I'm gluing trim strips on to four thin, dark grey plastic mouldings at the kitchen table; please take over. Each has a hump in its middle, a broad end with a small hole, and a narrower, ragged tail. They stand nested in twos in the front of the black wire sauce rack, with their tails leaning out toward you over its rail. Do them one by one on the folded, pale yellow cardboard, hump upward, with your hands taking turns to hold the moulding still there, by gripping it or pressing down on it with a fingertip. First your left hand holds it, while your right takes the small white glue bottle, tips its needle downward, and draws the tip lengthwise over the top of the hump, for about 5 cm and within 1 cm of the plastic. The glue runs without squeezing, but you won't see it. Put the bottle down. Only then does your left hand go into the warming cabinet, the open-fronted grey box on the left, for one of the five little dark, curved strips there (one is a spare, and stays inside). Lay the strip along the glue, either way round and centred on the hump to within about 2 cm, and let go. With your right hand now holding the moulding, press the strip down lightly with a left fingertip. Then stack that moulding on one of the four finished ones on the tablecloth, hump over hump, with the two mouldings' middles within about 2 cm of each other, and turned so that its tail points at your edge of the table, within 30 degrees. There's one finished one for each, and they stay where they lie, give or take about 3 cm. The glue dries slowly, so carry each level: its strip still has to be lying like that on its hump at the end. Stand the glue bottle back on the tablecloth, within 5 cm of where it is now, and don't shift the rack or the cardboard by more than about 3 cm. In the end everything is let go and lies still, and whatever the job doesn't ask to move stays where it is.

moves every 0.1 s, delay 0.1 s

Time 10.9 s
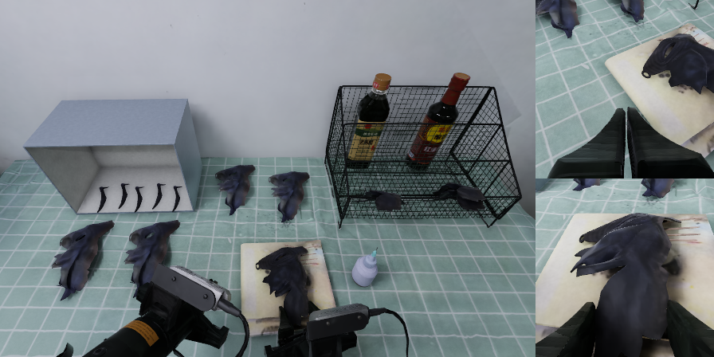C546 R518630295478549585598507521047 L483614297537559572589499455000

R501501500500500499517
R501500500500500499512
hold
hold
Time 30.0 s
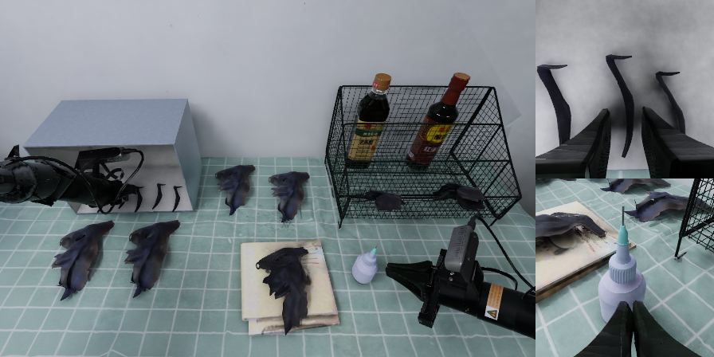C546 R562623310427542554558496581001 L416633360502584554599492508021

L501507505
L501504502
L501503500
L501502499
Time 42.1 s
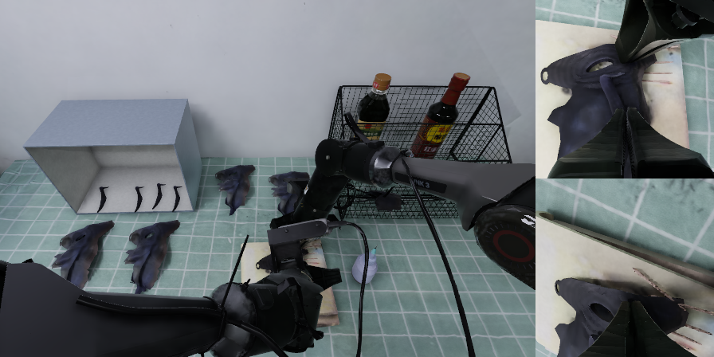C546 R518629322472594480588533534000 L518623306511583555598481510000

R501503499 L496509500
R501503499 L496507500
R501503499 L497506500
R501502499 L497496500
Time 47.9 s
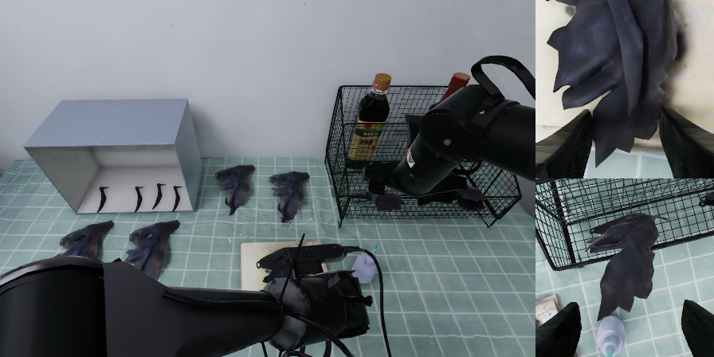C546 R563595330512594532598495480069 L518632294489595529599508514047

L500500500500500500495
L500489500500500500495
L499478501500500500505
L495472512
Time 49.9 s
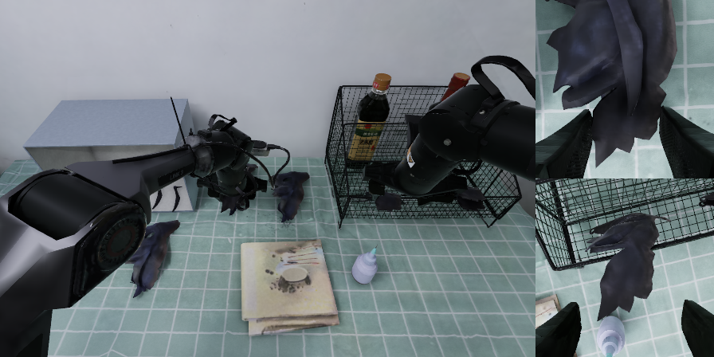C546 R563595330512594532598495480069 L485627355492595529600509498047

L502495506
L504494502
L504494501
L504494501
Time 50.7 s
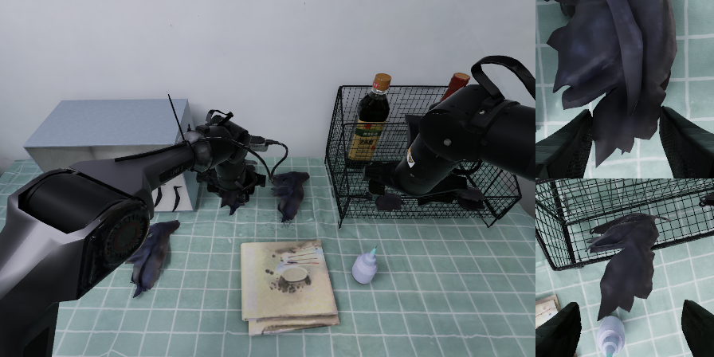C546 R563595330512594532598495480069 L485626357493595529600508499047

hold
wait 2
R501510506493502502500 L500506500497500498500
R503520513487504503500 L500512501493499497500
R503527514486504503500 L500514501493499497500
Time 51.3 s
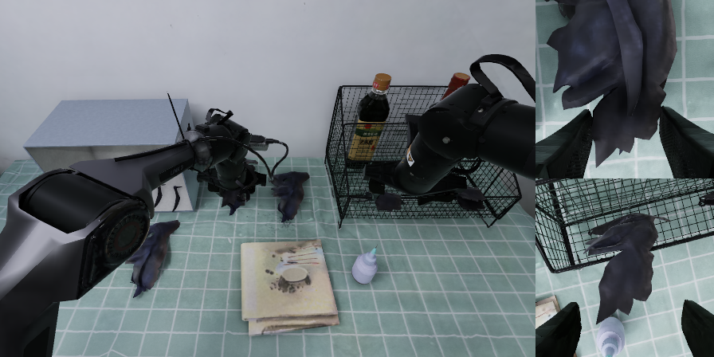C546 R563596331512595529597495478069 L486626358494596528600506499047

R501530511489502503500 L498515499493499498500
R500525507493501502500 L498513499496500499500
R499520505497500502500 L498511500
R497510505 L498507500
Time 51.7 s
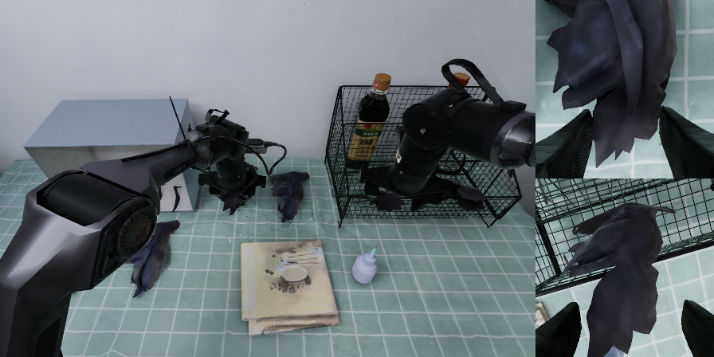C546 R565605334511598517597493475069 L486630357497597522600504499047

R497505503 L498505501
R497504501 L498504501
R497504500 L498504501
R498504499 L498504501
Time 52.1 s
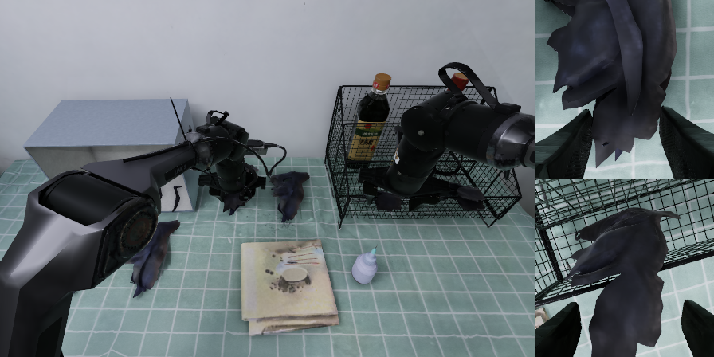C546 R565606335510598518597494475069 L486630357497598522600504499047

R497504499 L498504501
R498503500 L498504501
R499502500 L499503500
L499503499
L500502499
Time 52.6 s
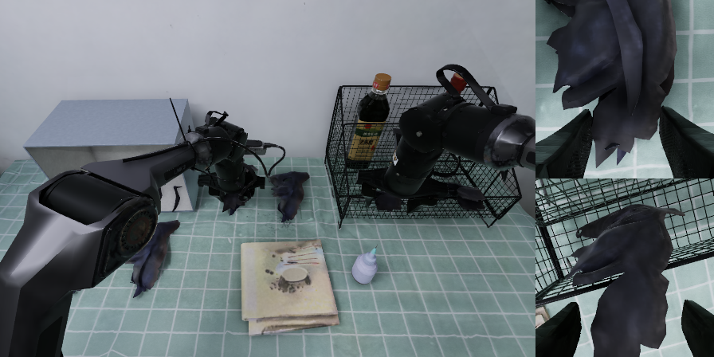C546 R564607335510598517597495476069 L485631358497598522600503499047

hold
hold
R500500500500500500495 L500501499499500500518
R500500500500500500495 L500501499499500500518
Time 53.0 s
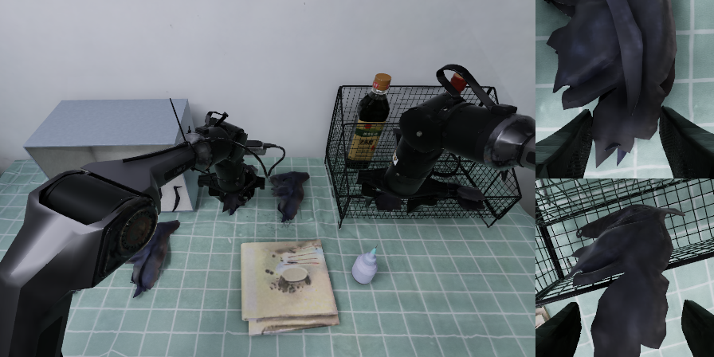C546 R564607335510598517597495476069 L485631358497597522600503499049

R500500500500500500490 L500500499500500500511
R500500500500500500490
R500500500500500500490
R500500500500500500490 L500498501
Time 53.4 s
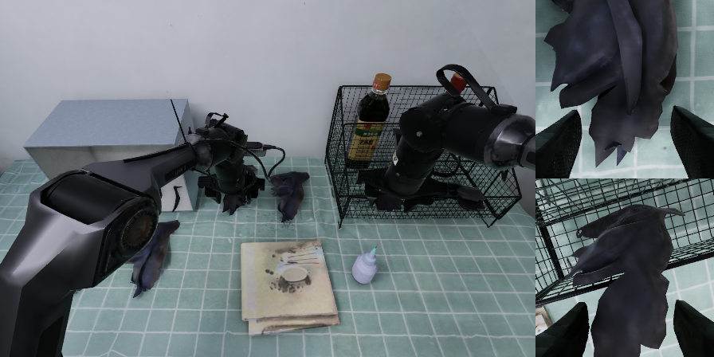C546 R564607335510598517597495476057 L485632357497598521600503499063

R500500500500500500490 L500498501
R500500500500500500490 L500498501
R500500500500500500490 L500498501
R500500500500500500495
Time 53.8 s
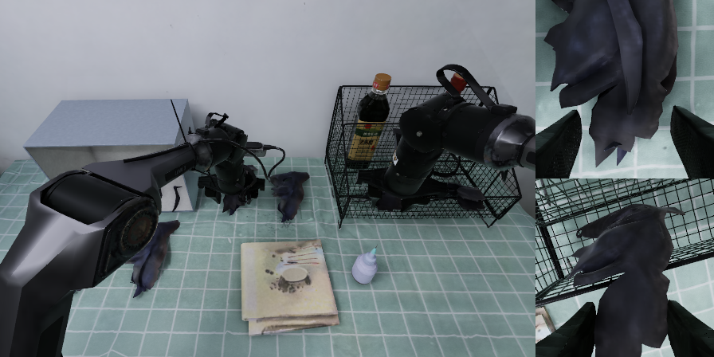C546 R564607335510598517597495476047 L485632357497598521600503499063

R500500500500500500495
R500490497501500500495 L500490496
R500481495503500500505 L500483492
R500470490509500500500 L499471482500501499500
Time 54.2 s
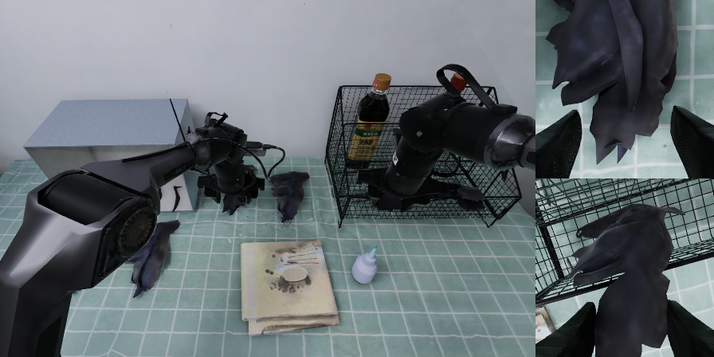C546 R564607335509598518597495476047 L485631357497598522600503499063

R500463485515500499500 L499463473500501498500
R500461479525501499500 L498470463501504494500
R499461478534501499500 L499479458503506489500
R494467477539499504500 L501489456506507486500
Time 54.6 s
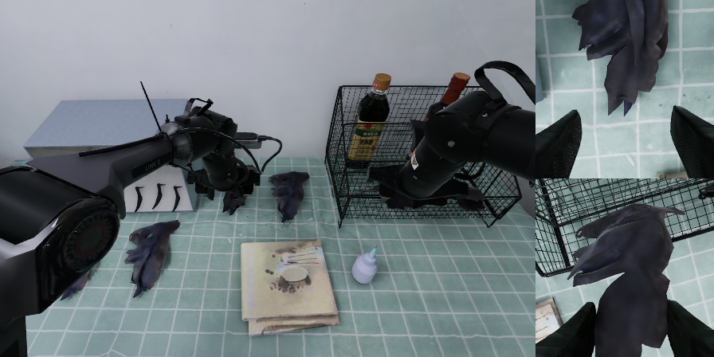C546 R565597329510593535597499475047 L484620348501597524600499497063

R489472476540497509500 L502492458510507484500
R474482475527492522500 L500492460514506485500
R461488475515486532500 L500491460516505486500
R451495476509482535500 L500492458519504489500
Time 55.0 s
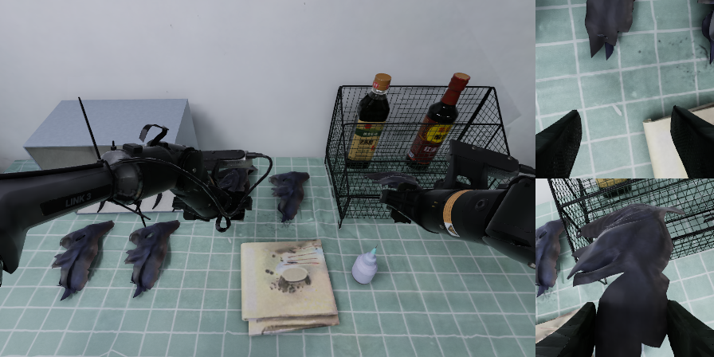C546 R561590320495576565596521483047 L484617333519593533598484488063

R448500475507481535500 L500492456521504491500
R451508476508484530500 L501493452525507494500
R454512478509487526500 L501494448527509497500
R459519482509490518500 L500495446529512501500
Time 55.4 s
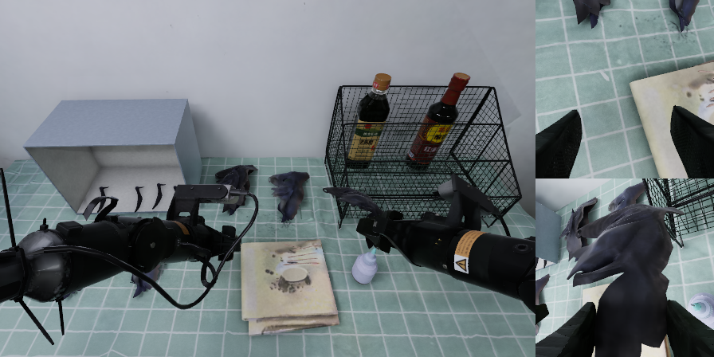C546 R545594311457564563584555501047 L483615316529580552595480478063

R471510488508495509500 L500496466520509502500
R472515489508497503500 L498496466521510504500
R471522488509499493500 L500495471518510504500
R471533487511500485500 L500497470517511505500
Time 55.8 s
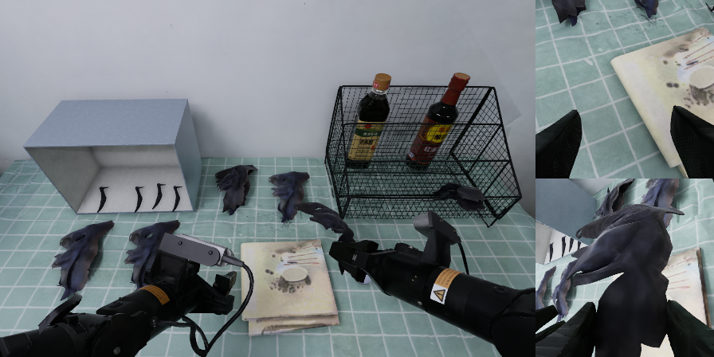C546 R533601304444554563576564513047 L484614301535566566592490461063

R475537488513501474500 L499498484510506504500
R476536489515502468500 L499498494505502502500
R476534490514503466500
R477531491513504468500
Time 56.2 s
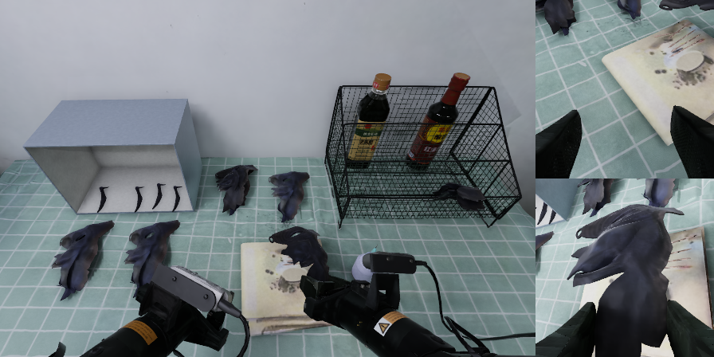C546 R524614299459560569590538520047 L483613296537560571589499454063

R481527492509503476500
R485523493506501483500
R490512496503500492500
R494504499502499497500
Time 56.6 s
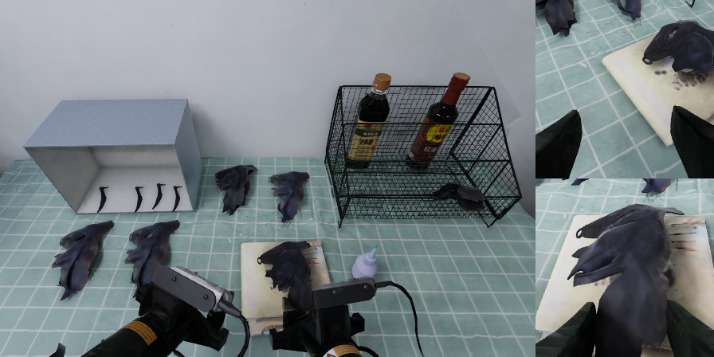C546 R519625296477562576597510521047 L483613296537560571589499454063

R495498500
R495496501
R495496500
R495496500
R496497501
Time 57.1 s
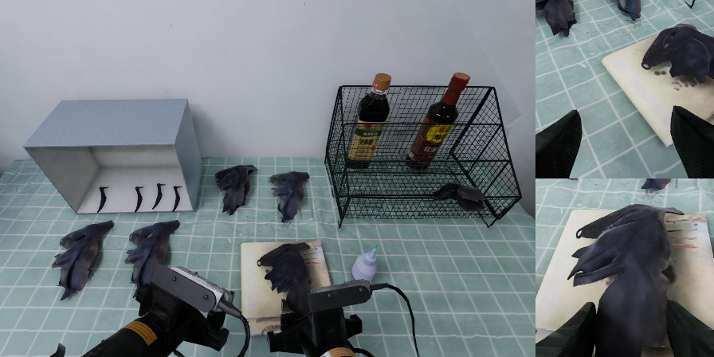C546 R519626296479561576597508521047 L484613296537560571589499454063

R497498500
R498499500
R498499500
hold
hold
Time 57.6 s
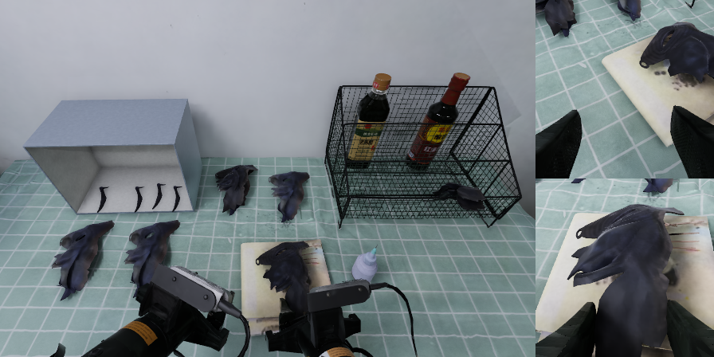C546 R518625296478561576597508521047 L484613296537560571589499454063

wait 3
R500507499500501501500
R501514498500502501500
R501516498
R501514499
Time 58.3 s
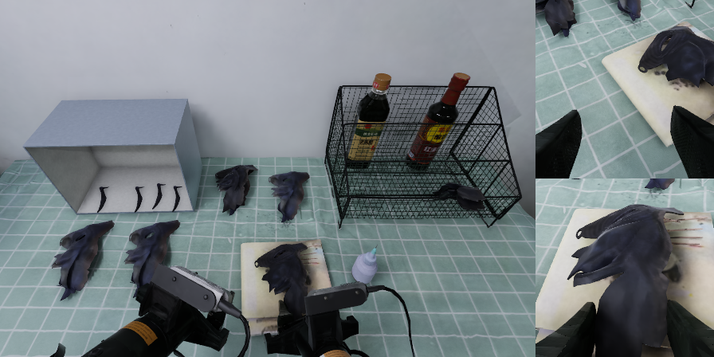C546 R518627296478560577597508521047 L484613296537560571589499454063

R502508500
R502504500
R502502500
R503501500
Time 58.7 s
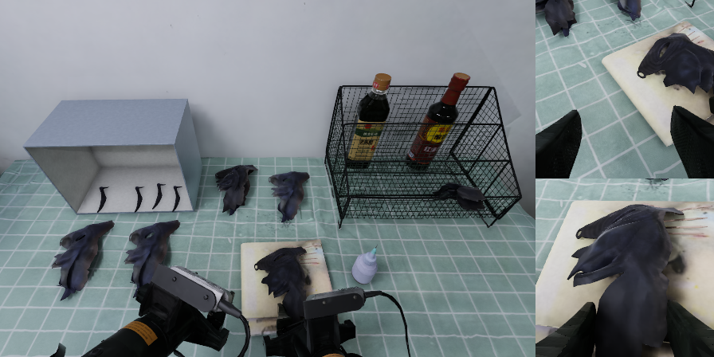C546 R518630296478560577597509521047 L484613296537560571589499454063

R503501500
R503501500
R503501500
R503501500
R503501500
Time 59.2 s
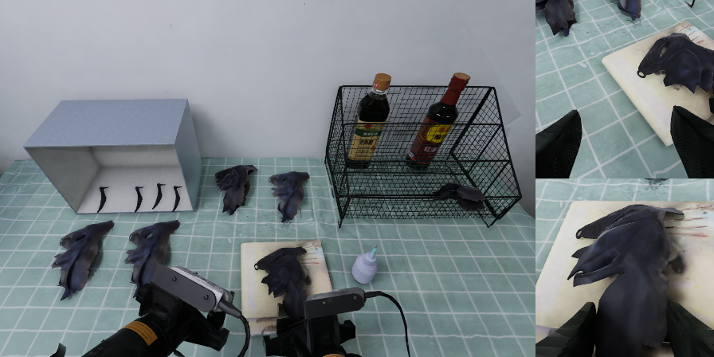C546 R518630296478560577597509520047 L484613296537560571589499454063

R502501500
hold
hold
R501501500500500500518 L501500500500500500460
R501500500499500500518 L500500500500500500460
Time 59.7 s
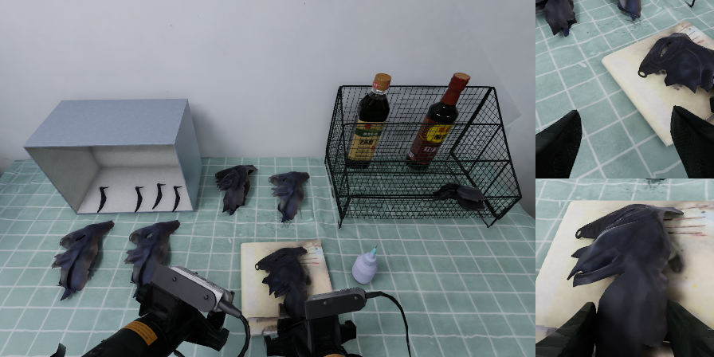C546 R518630296479560577598509520050 L484613296537560571589499454056

R500500500499500500511 L500500500500500500460
L500499500500500500470
L500499500500500500483
hold
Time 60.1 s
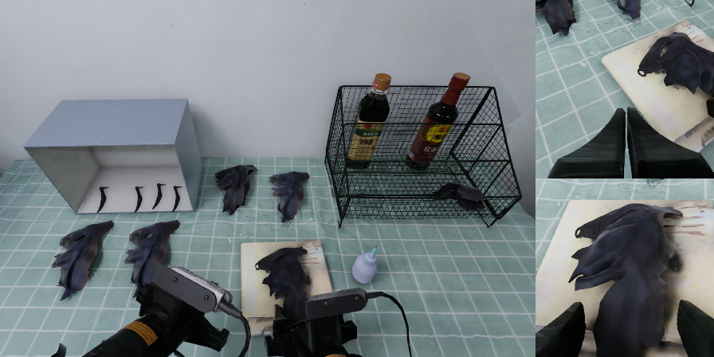C546 R518630296479560577598509520063 L483613296537560571589499454000

hold
hold
R501488494500499502500
R504477489501498504500
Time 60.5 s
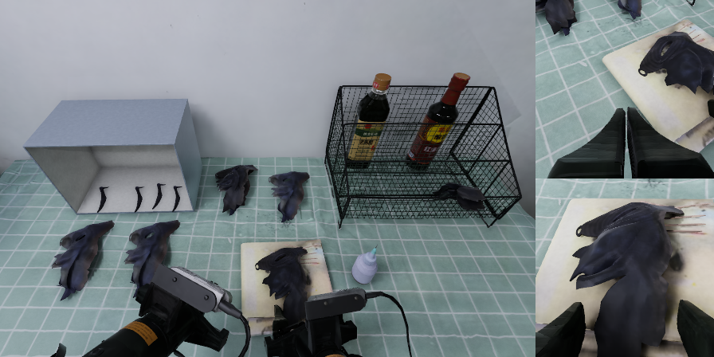C546 R518630295478561576597509521063 L483613296537560571589499454000

R515466489501490508500 L515500496501502498500
R524460490501482511500 L528500493501504497500
R530466497503477508500 L548503489502505496500
R531474503504474505500 L562505488503504495500
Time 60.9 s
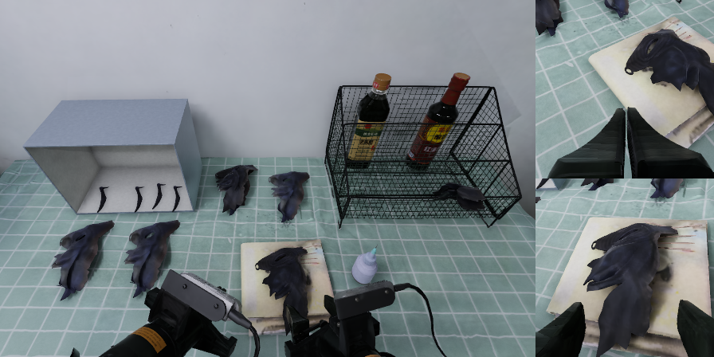C546 R524618292463558573593518533063 L489614293540560569587499450000

R532480506507476499500 L564510487505501495500
R532483505510477495500 L561514488506499495500
R531487505514480489500 L546513492505497496500
R531492506516483484500 L534511495505497497500
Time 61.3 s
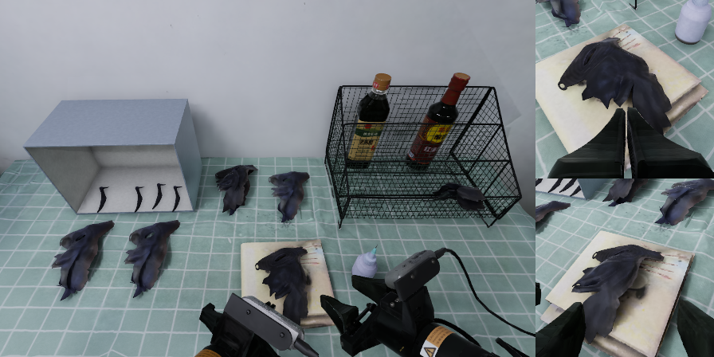C546 R535611296446552566582514556063 L509619289544556570585500447000

R529498508517485480500 L518506498503497497500
R528503510518486477500 L509502500502498498500
R526510511514487479500 L504499501
R524514511511487481500 L503499501
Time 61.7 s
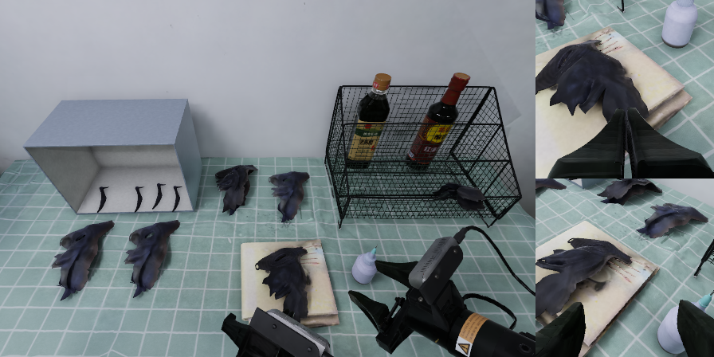C546 R546610300446551568571484568063 L515622288544553572586500448000

R519518512505487489500 L503499501
R516522511499487495500 L503499501
R513523511494487505500 L502499501
R511521513491487512500
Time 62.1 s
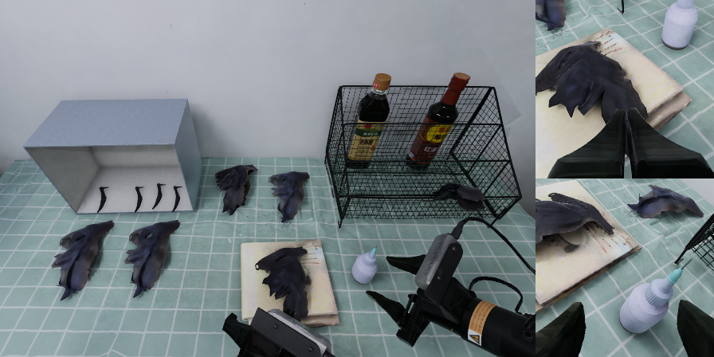C546 R555618304446556563559471576063 L515621288544553573586500449000

R509518514491485520500
R509516513491484523500
R507512509494484522500
R506509506496485519500
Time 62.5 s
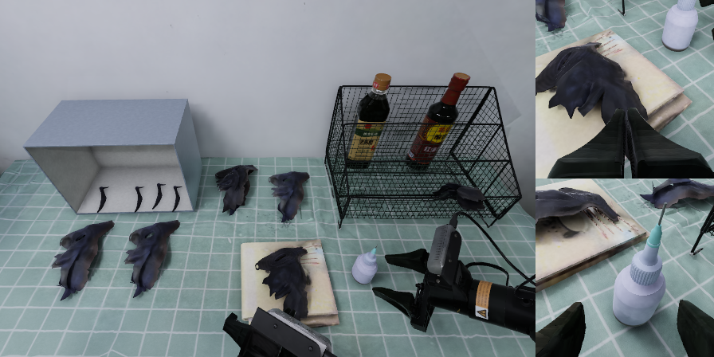C546 R559625309428551547550490586063 L515621288543552573586499449000

R502504502498490513500
R500500501498495507500
R499498500499498504500
R500498501499500503500
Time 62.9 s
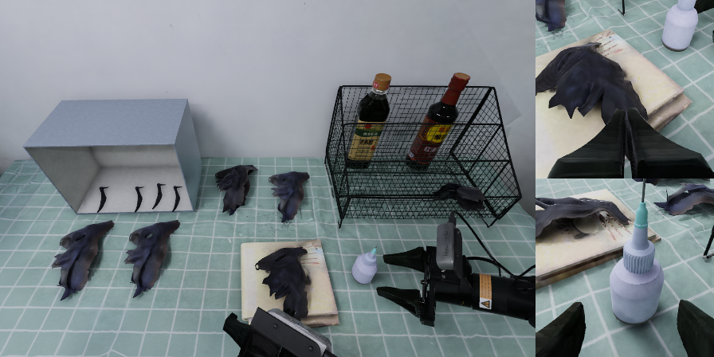C546 R560627310418543538541498591063 L515621288543552573586499449000

R500498501
R500498501
R500498501
R500499501
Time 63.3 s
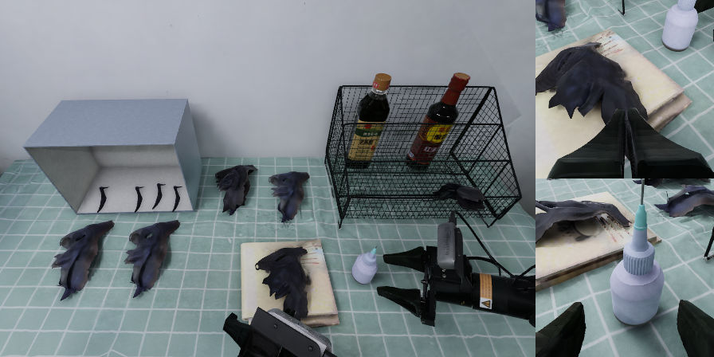C546 R560627310418542538541499591063 L515621288543552573586499449000

hold
hold
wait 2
R491504506 L506508504
R482508512 L511516508
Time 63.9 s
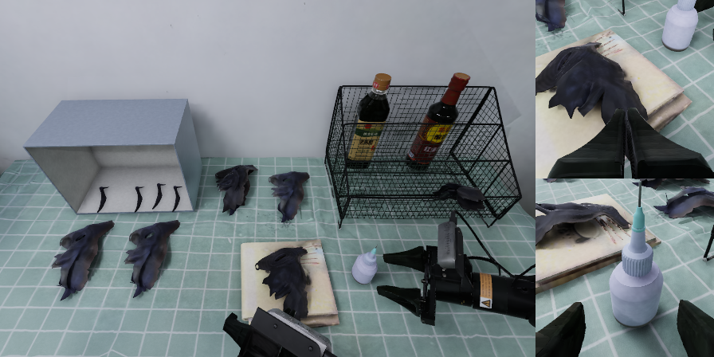C546 R559627310417542538541499591063 L515622289543552573586500449000

R477509515 L512519510
R478509516 L510517509
R487507512 L506513506
R494504507 L504510504
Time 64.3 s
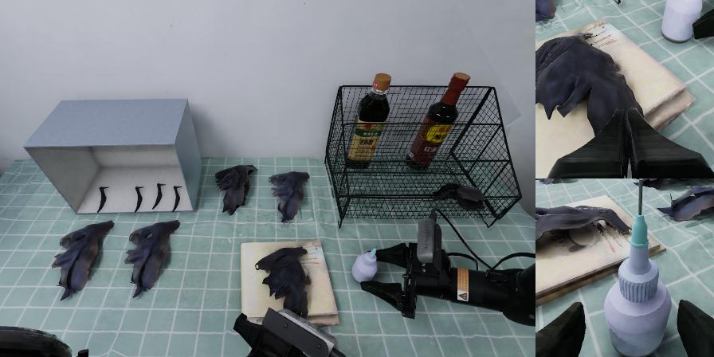C546 R552629313417541537541501591063 L519628290543553573586500449000

R499502504 L502509503
R500501502 L501508503
R500501502 L500505503
L500502502
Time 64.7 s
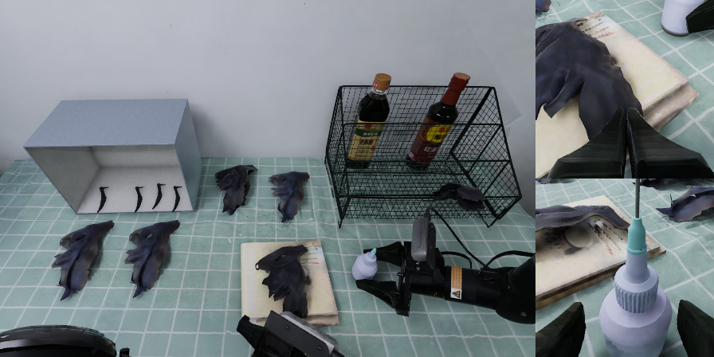C546 R552630314417541537541501591063 L520631291544553573586500449000

L499501502
L499501502
L499501502
L499501502
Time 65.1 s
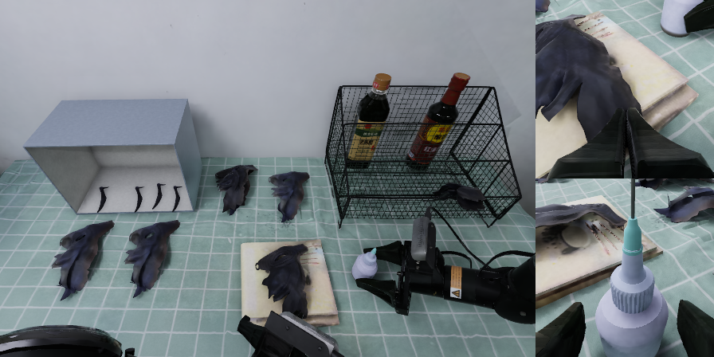C546 R552630315417541538542500591063 L520631291544552573586499449000

L499502502
L499502502
L499501501
L498501501
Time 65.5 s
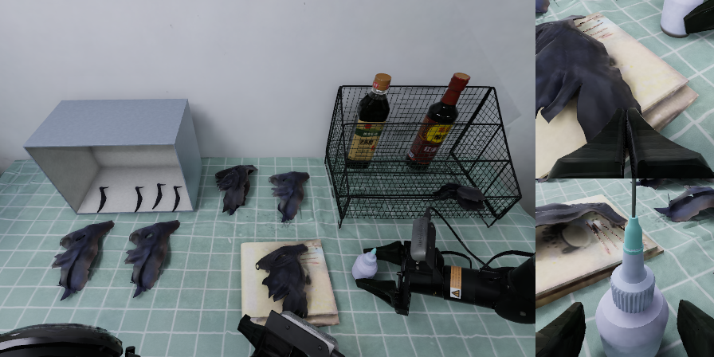C546 R552630315417542538541500591063 L520631291544552573586499449000

L499501501
L499501501
L499501500
L499502500
hold
R500500500500500500495
R500500500500500500495
R500500500500500500490
R500500500500500500490
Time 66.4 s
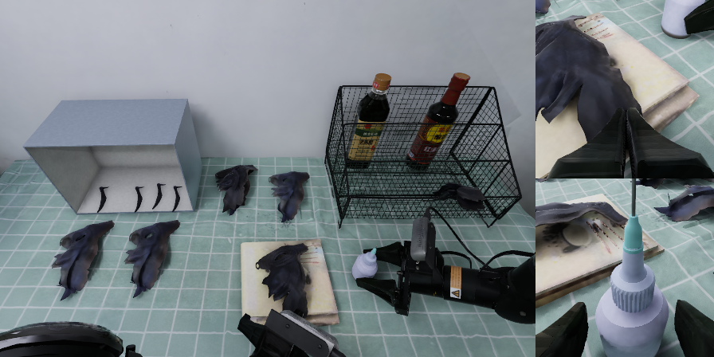C546 R552630315417542538541500591058 L520631291544552573586499449000

R500500500500500500490
R500500500500500500490
R500500500500500500490
R500500500500500500490
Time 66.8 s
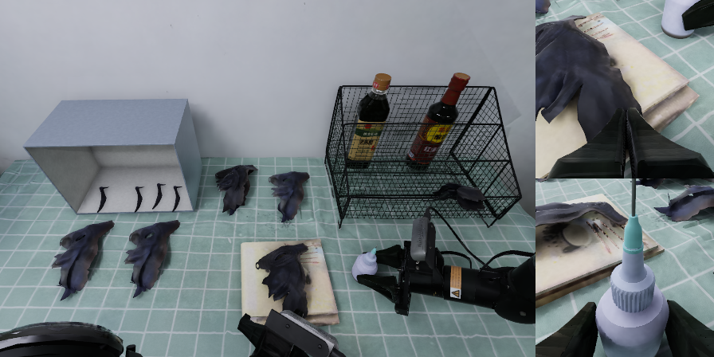C546 R552630315417542538541500591044 L520631291544552573586499449000

R500500500500500500490
R500500500500500500495
R500500500500500500495
R498487500500502498495
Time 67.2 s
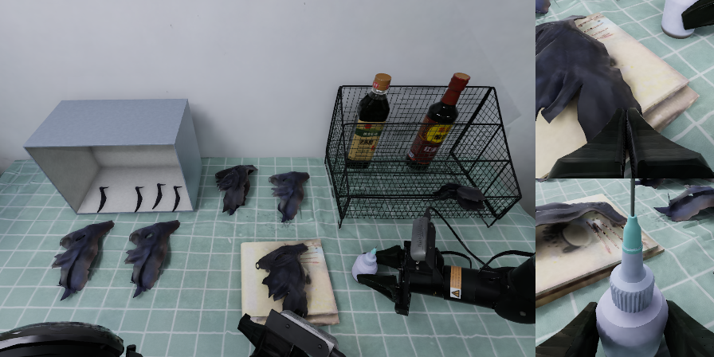C546 R552630315417542538541500591043 L520631291544552573586499449000

R497475500500505496505
R491469499499513492500
R486470496498519490500
R483474495495524491500
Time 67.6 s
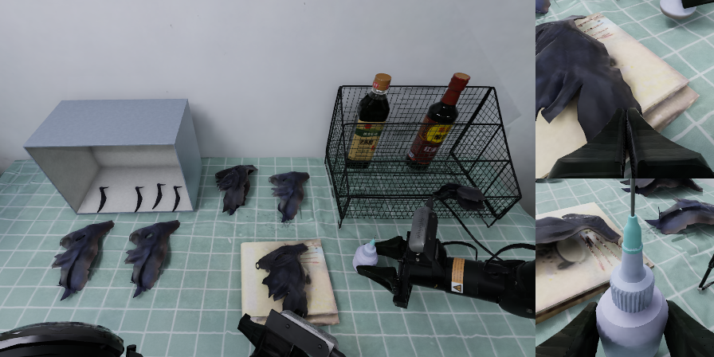C546 R550623315424547544547493588043 L520631291544552573586499449000

R483477496494527494500
R484477498489529502500
R484478498484531508500
R481480497474533516500
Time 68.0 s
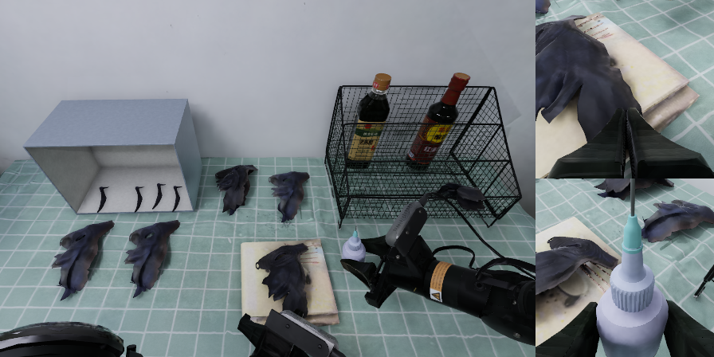C546 R542615314441556559568494573043 L520631291544552573586499449000

R478479498468535520500
R473483498460535523500
R469489496453534524500
R469493494450533526500
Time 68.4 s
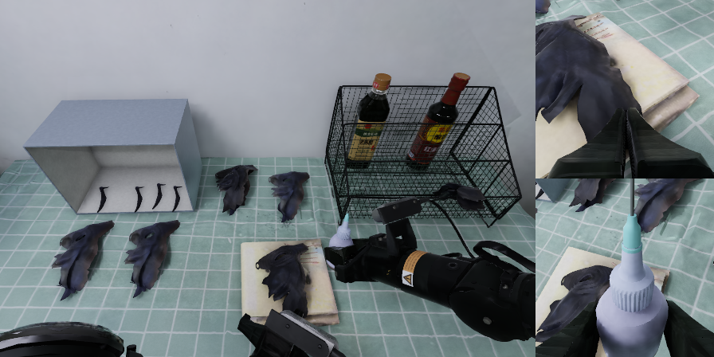C546 R535610313453568556588528539043 L520631291544552573586499449000

R470496493449532527500
R473496493449532529500
R476494495450532530500
R478492496451531531500
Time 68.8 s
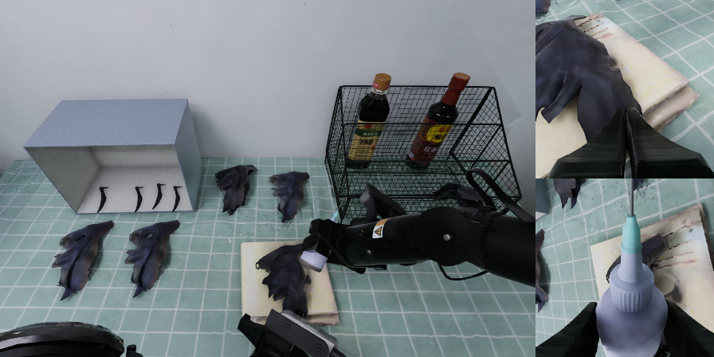C546 R525608311449580531579558481043 L520631291544552573586499449000

R478491497451530532500
R478490497450528533500
R478489498450527534500
R477488498450524535500
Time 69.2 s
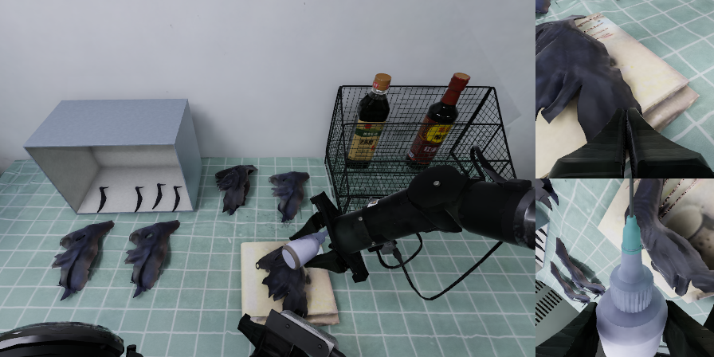C546 R518607310430571509544552427043 L520631291544552573586499449000

R477486498450523536500
R479486499453520534500
R481487498455518532500
R479496491462511525500
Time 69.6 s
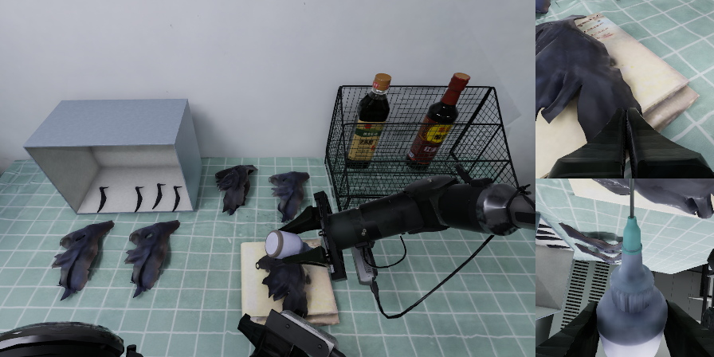C546 R511604310410544498509514401043 L520631291544552573586499449000

R475502485468505519500
R476507481478499511500
R477509479485496507500
R486504485492496504500
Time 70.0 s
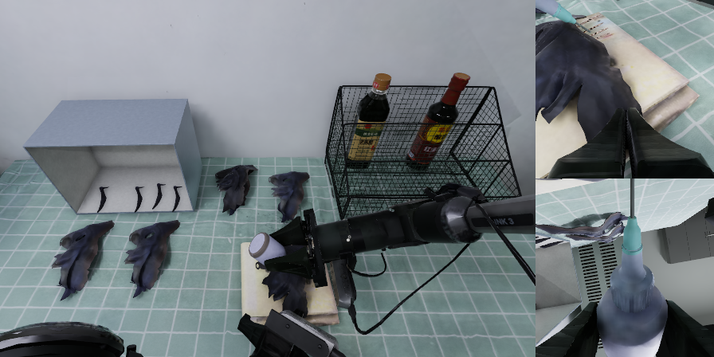C546 R504607306404528493502483401043 L520631291544552573586499449000

R493499491495498503500
R498495495497499503500
R499494497498500503500
R499494497498500503500
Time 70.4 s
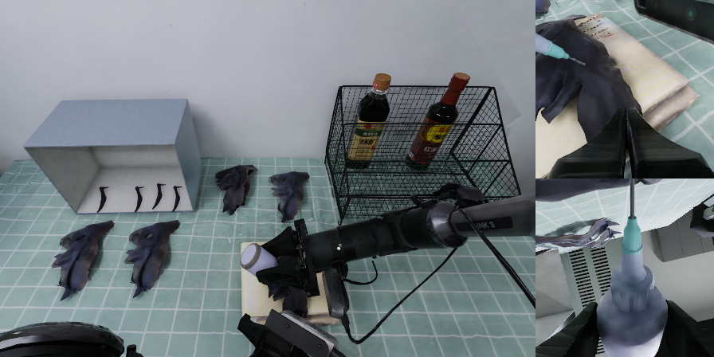C546 R501608304404527490504479402043 L520631291544552573586499449000

R499495497498500503500
R500496497
R500498498
R501499498
